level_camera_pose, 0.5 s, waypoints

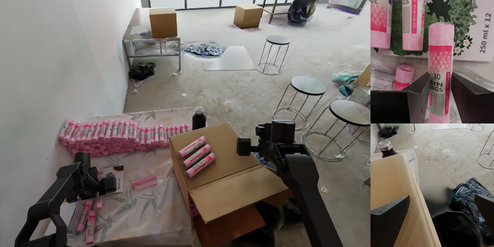R 265 523 418, 2 60 80, 100 1 -3, 86. L -395 765 323, -4 99 11, 96 1 27, 22. Camera 819, -1 71 71, 100 1 0
R566631355502560580600501497086 L401691331496599511596501527022

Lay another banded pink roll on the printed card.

L395694353496599512598501522014
